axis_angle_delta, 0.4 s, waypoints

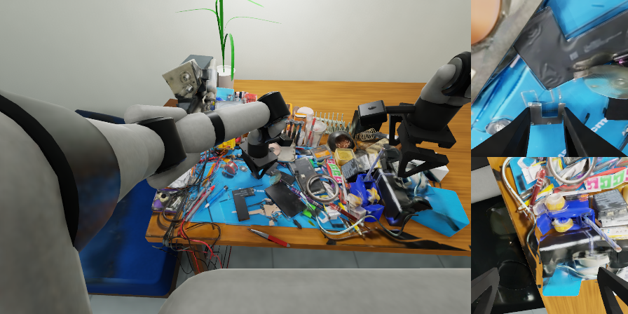R 391 -268 220, 0 0 -100, 97 -26 0, 89. L 516 0 19, -2 -2 -100, -86 -51 3, 29. Base. Camera 65 62 561, 69 0 -72, 0 -100 0

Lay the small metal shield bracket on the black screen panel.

right position: 0.0 0.0 0.0
left position: 0.8 0.3 2.6; rotation: 0.44 -0.89 -0.09 1.6; gripper: 2.0
base: 0.0 0.0 0.0
